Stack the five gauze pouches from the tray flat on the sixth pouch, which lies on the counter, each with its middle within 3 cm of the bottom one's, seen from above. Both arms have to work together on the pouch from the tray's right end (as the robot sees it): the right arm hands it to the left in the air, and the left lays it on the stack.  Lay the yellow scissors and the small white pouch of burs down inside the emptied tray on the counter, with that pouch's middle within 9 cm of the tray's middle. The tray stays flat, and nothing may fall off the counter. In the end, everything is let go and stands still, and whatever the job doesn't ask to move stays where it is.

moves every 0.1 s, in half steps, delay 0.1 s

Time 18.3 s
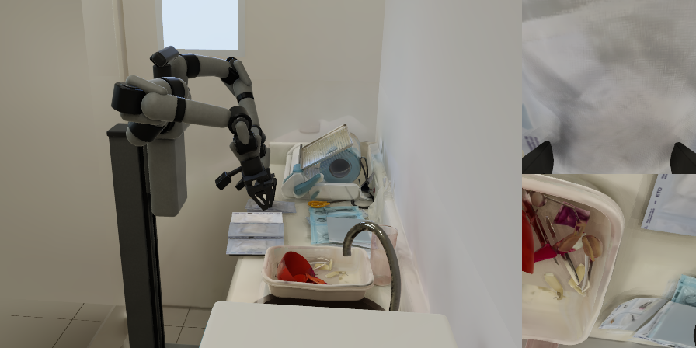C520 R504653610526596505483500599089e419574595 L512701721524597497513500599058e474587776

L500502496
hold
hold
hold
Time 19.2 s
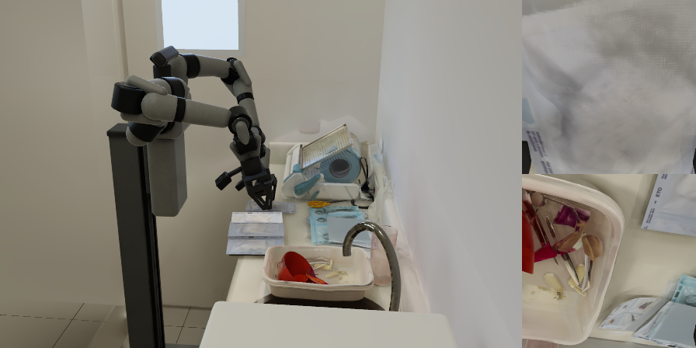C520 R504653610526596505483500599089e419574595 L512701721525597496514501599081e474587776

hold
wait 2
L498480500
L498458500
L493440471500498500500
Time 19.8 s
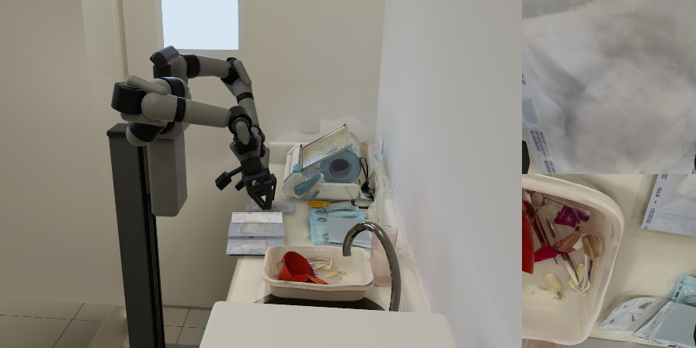C520 R504653610526596505483500599089e419574595 L511700720525597495514501599082e473586776

L490434445502494498500
L484456423
L492476422500496498500
L489492431
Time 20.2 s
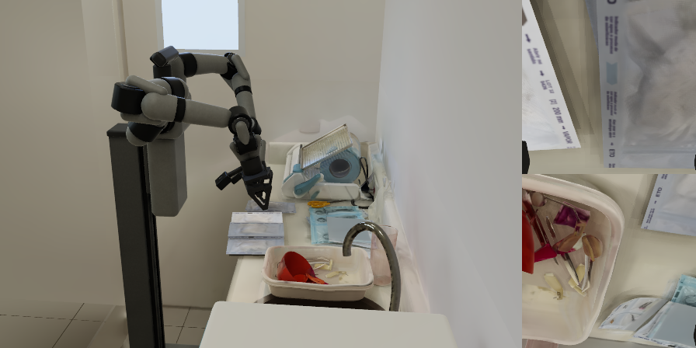C520 R504653610526596505483500599089e419574595 L508691710525597497512500599082e474583774

L481496428500496502500
L478498424500496502500
L480496426500496500500
L480496426500496502500
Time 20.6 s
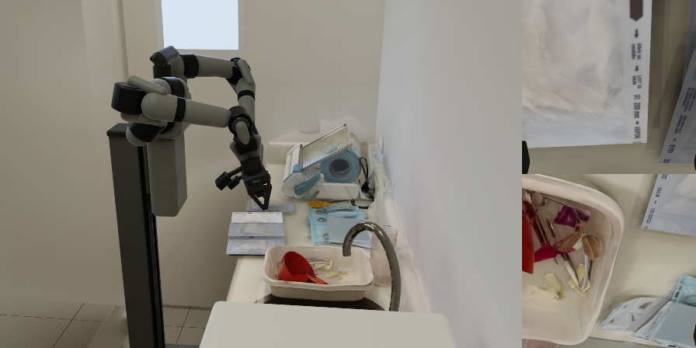C520 R504653610526596505483500599089e419574595 L506690696526597498508500600082e480587768

L480494426500496502500
L482494425
L483496431500496502500
L486498437
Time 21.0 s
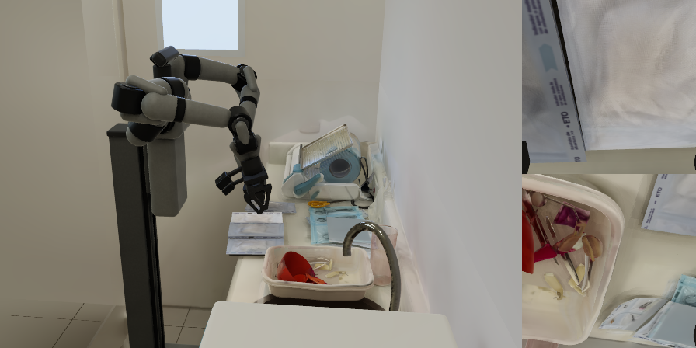C520 R504653610526596505483500599089e419574595 L502689682526597498506500600082e486592759

L486496445500496500500
L490498457
L491498473
L496498478
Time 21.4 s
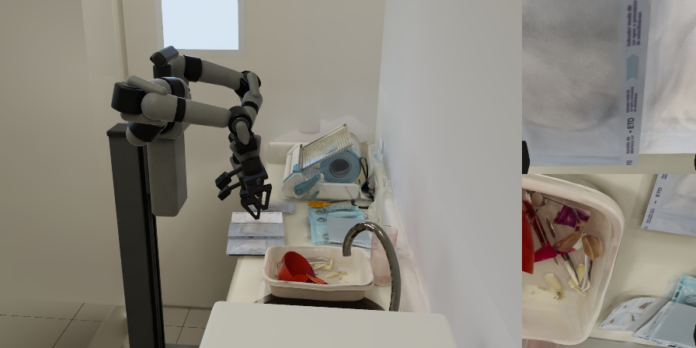C520 R504653610526596505483500599089e419574595 L500689672527596498505500600082e489596752

L496496480500496502500
L496496480
L496496484
L499498488
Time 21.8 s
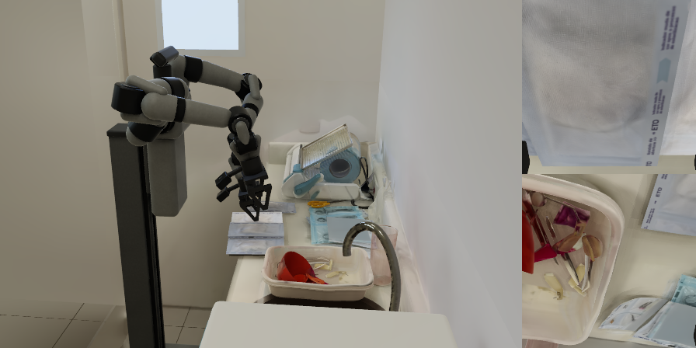C520 R504653610526596505483500599089e419574595 L499689668526596498504501600082e490597749

L499498488
L497498488
L497498490
L499496490502496502500
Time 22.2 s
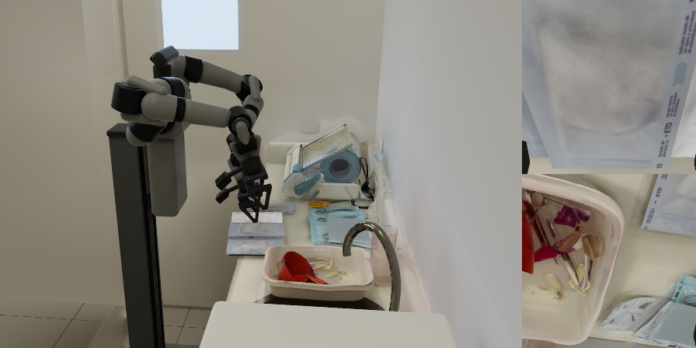C520 R504653610526596505483500599089e419574595 L499689665526596498504501600082e491598747

L500496496
hold
hold
hold
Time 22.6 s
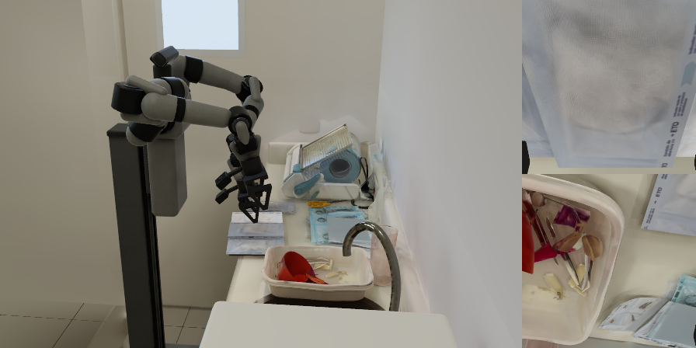C520 R504653610526596505483500599089e419574595 L498689664526597499503501600082e491599746

L500506502
L502516502
L502528504
L502536504500498500500
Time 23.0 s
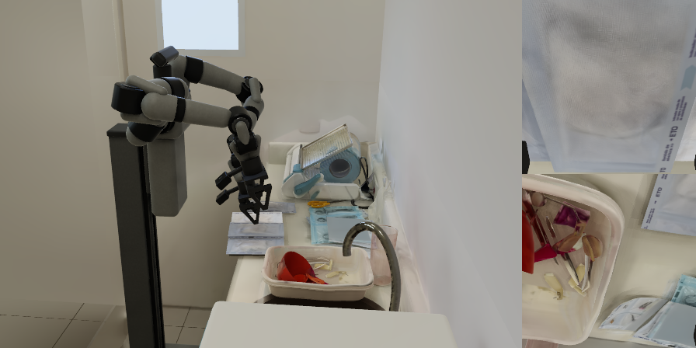C520 R504653610526596505483500599089e419574595 L499690665525597500501500600082e491600745

L498536502
L498530500
L500520496
L500516498
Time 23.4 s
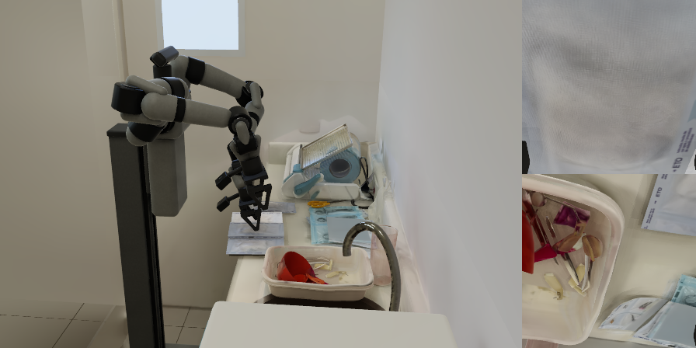C520 R504653610526596505483500599089e419574595 L499696665525597500500500600082e492603744

L498510498
L500508498
L502504498500502500495
L500504500500502500495
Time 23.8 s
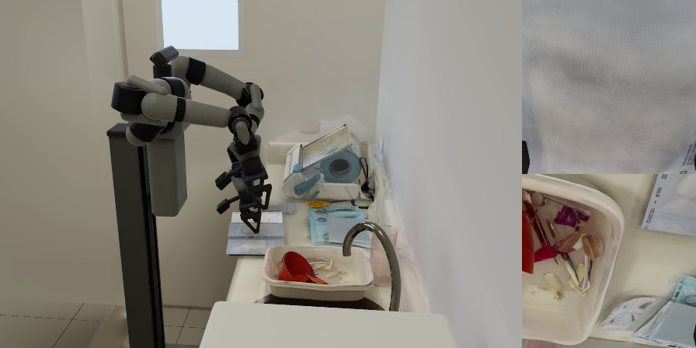C520 R504653610526596505483500599089e419574595 L499698665525597500500500600081e492605744

L500502500500502500491
L498502498500502500491
L498500498500502500491
L498500498500502500491
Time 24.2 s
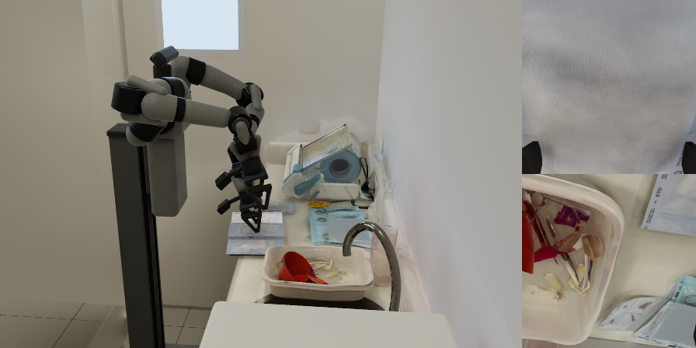C520 R504653610526596505483500599089e419574595 L499698665525597500500500600068e492605744

L498502500500500500491
L500500500500500500491
L500500500500500500491
L500500500500500500495
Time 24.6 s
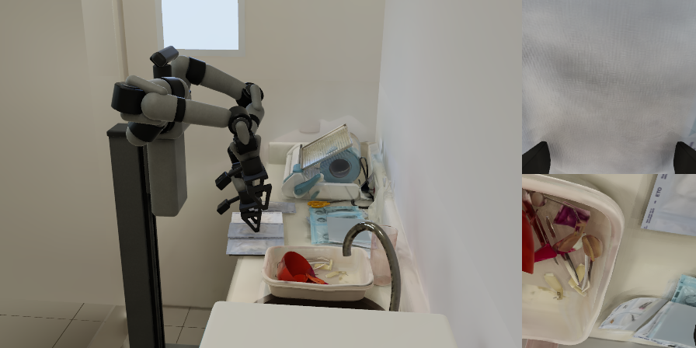C520 R504653610526596505483500599089e419574595 L499698665525597500500500600061e492605744

L500500500500500500495
L500500500500500500495
L500500500500500500506
hold
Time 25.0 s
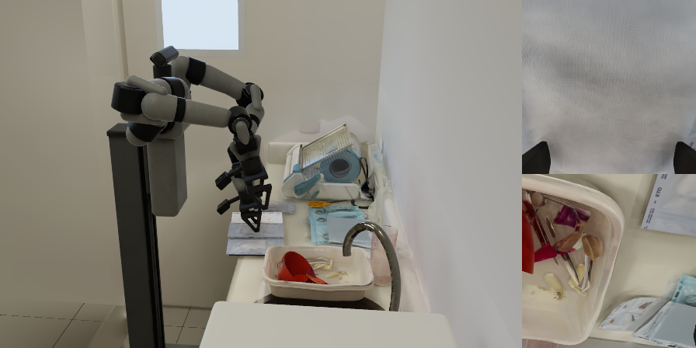C520 R504653610526596505483500599089e419574595 L499698665525597500500500600061e492605744

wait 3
L500490500
L500480500
L500458500
L504442504
L508456501
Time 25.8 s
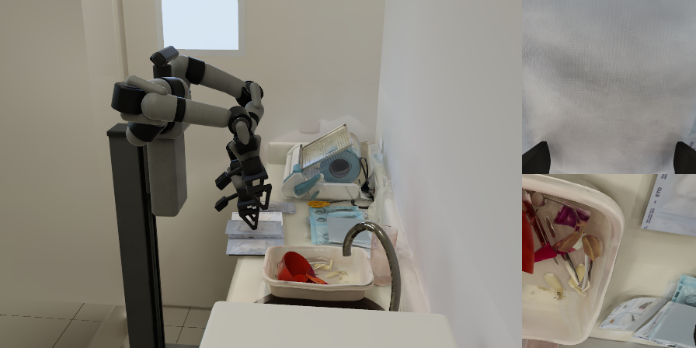C520 R504653610526596505483500599089e419574595 L498694665524597500501500600061e492603745

L509482505
L503496506
L503498506
L500498504
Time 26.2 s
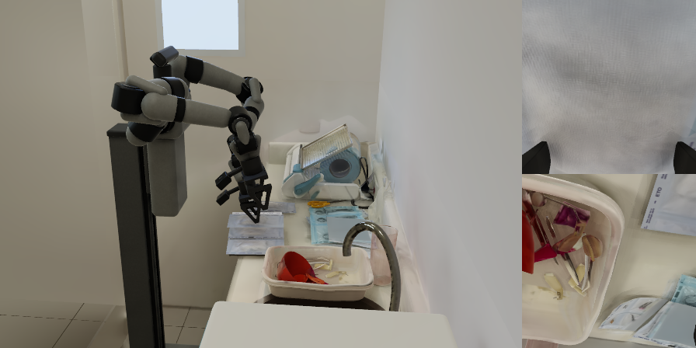C520 R504653610526596505483500599089e419574595 L499690664526597499501501600061e491600745

L500498504
hold
hold
hold
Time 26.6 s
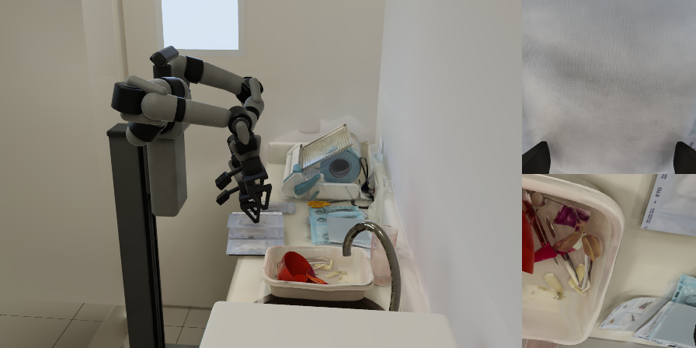C520 R504653610526596505483500599089e419574595 L499690665525597500501500600061e491599746

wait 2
L504502522500502500500
L508502541
L520500560498504498500
L521502568498506498500
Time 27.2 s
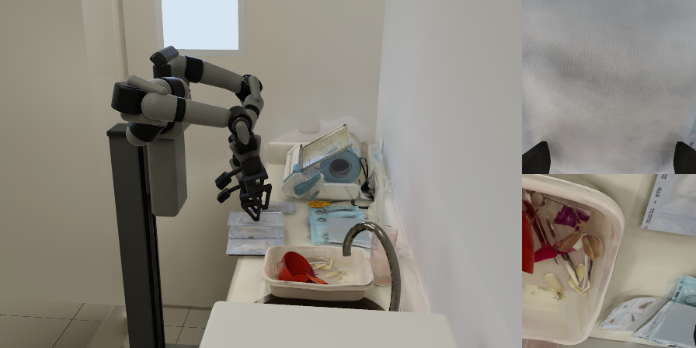C520 R504653610526596505483500599089e419574595 L499690670524597500502500600061e490598750

L523500568
L523500566500504496500
L523500568500506496506
L521500566
